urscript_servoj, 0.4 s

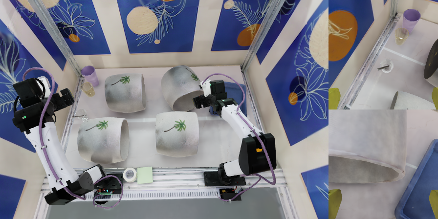R joints 10 82 58 -21 -2 -12, 396 -234 168, 68 15 -72, 34 -93 13, 92. L joints 26 67 96 -70 0 1, 258 428 383, 67 32 -67, 44 -90 0, 93. Camera -153 -22 988, 50 1 -86, -2 -100 -2
servoj([0.1669, 1.4373, 1.0042, -0.3649, -0.0318, -0.2038]) # right
rq_move(3) # right
servoj([0.4547, 1.1778, 1.6727, -1.2242, 0.0023, 0.0207]) # left
rq_move(0) # left

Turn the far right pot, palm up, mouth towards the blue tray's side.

servoj([0.1807, 1.4868, 0.9863, -0.2795, 0.1095, -0.1580]) # right
rq_move(0) # right
